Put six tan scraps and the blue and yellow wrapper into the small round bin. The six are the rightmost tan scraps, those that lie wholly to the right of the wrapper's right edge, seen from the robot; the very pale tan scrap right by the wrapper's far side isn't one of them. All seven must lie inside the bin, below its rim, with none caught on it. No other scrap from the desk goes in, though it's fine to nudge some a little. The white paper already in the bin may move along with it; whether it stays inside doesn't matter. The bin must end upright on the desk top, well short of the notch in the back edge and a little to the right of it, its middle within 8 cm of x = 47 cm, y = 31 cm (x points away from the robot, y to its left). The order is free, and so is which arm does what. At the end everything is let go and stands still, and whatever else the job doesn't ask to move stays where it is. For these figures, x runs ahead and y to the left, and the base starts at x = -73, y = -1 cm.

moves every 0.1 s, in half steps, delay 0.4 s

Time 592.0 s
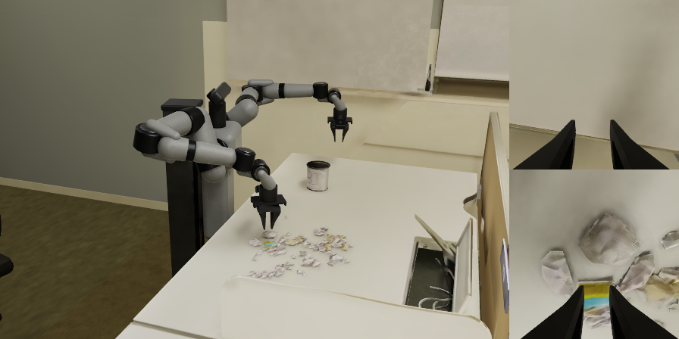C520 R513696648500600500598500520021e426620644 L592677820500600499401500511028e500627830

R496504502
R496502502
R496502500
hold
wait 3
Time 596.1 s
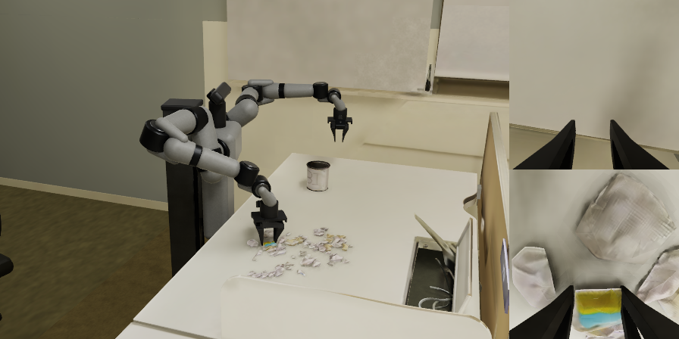C520 R513706642499600501598501518037e432617641 L592677820500600499401500511028e500627830

hold
hold
hold
R500478502
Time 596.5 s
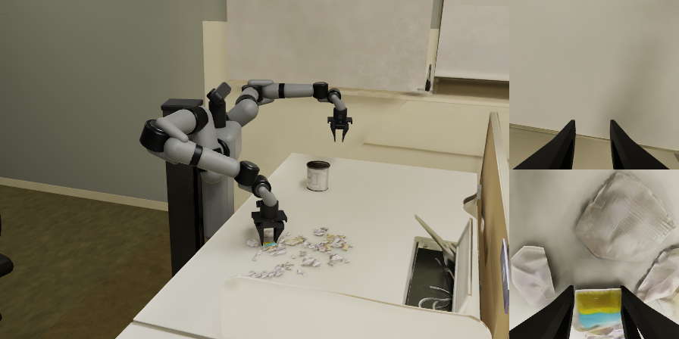C520 R514706642499600500598501519037e432617641 L592677820500600499401500511028e500627830

R500458500
R509426521
R513408541
R529408573
R535424591
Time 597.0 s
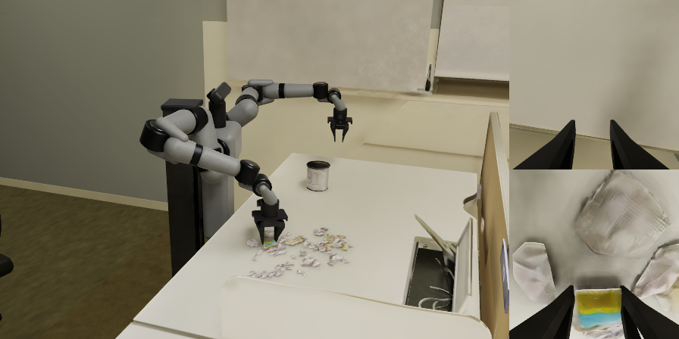C520 R514704642499600500598501519038e432617641 L592677820500600499401500511028e500627830

R539442610
R542450614
R542466620498492502500
R545476624498490500500
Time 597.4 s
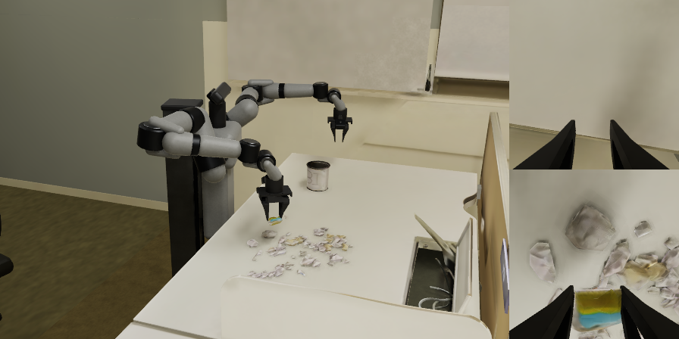C520 R520685655500600501599500517038e432615642 L592677820500600499401500512028e500627830

R545486626500490500500
R543494626500490502500
R545498626498490504500
R547498623498492502500
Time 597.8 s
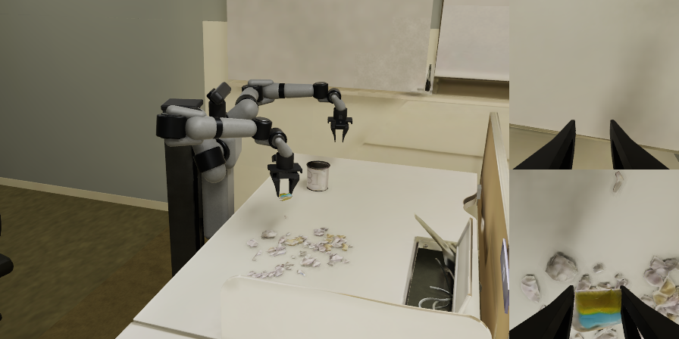C520 R528677675500600500598500519038e447608640 L592677820500600499401500512028e500627830

R547496623500492502500e630476563
R543496626500492502500e622486574
R547494623500492500500
R545494628500490500500
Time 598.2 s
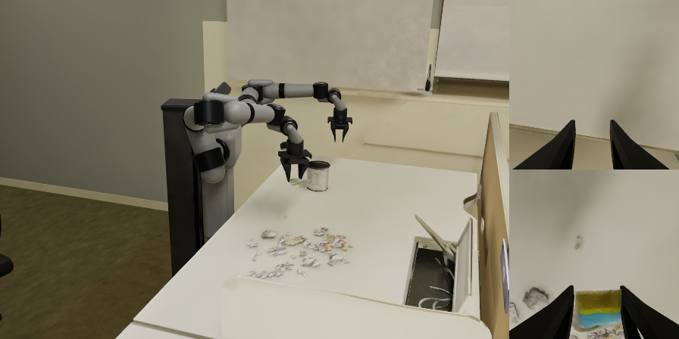C520 R539674703500600500597500525038e476599646 L592677820500600499401500512028e500627830

R543498624500492502500
R541496626500492502500
R539498624498492504500
R540500620498492504500
